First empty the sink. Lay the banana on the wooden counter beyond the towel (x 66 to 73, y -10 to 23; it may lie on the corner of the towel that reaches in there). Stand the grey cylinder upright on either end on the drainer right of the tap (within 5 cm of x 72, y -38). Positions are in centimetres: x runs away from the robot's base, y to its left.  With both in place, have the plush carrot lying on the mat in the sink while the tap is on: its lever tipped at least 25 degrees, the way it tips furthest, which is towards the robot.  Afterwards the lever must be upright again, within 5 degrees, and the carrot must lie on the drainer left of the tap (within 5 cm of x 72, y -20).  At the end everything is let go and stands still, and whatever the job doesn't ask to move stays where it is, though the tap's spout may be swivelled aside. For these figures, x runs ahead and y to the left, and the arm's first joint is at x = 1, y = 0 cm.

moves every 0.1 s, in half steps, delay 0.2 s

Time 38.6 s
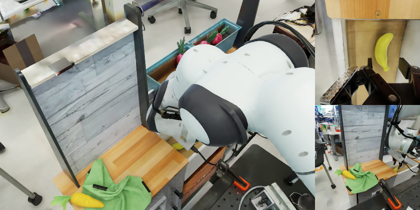C549 R527730408497599516428486568050e534579329

R498582529504492498500
R494564529504492500500
R491550524504494500500
R494534520
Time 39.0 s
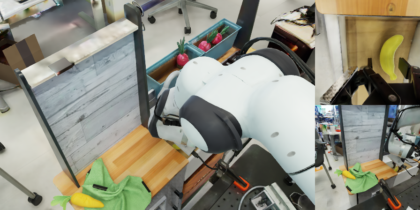C549 R528740409497599516427487567050e535587331

R495522518
R494516516
R496512515
R497512512
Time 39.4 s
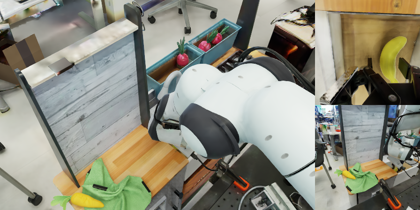C549 R528744410497599516426487566050e535592332

R500512509
R501512506502498499460
R503508505502498499460
R500502504502500499460
